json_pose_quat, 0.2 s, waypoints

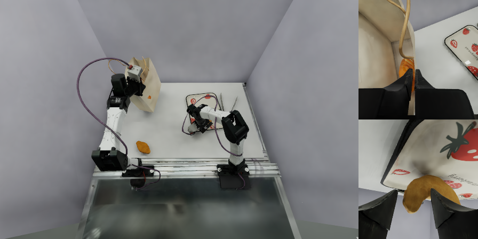R 331 -169 56, 14 -32 -94, 79 61 -9, 60. L 413 247 358, 87 -39 -32, -42 -91 -3, 3. Camera -172 46 972, 50 -1 -86, -1 -100 0
{"right": {"position": [0.331, -0.169, 0.056], "rotation": [0.135, 0.428, 0.886, -0.115], "gripper": 0.060}, "left": {"position": [0.413, 0.247, 0.358], "rotation": [0.115, 0.791, -0.180, 0.574], "gripper": 0.003}}

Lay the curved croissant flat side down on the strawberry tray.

{"right": {"position": [0.346, -0.169, 0.115], "rotation": [0.109, 0.436, 0.891, -0.070]}, "left": {"rotation": [0.115, 0.791, -0.181, 0.573], "gripper": 0.000}}
